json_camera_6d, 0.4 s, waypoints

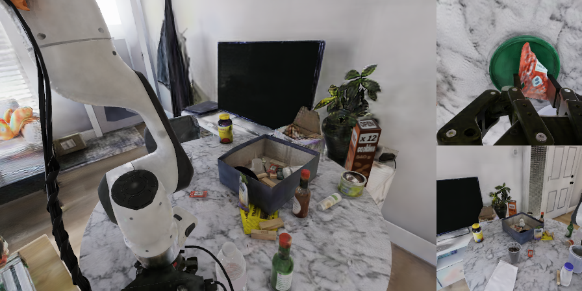R -110 341 522, 5 81 58, -99 12 -9, 33. Camera 572, -8 -88 -48
{"arm": {"position": [-0.110, 0.341, 0.522], "rotation": [0.140, 0.569, -0.810, -0.989, 0.122, -0.086], "gripper": 0.033}}

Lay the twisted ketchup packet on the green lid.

{"arm": {"position": [-0.101, 0.341, 0.526], "rotation": [0.150, 0.581, -0.800, -0.987, 0.136, -0.086], "gripper": 0.000}}
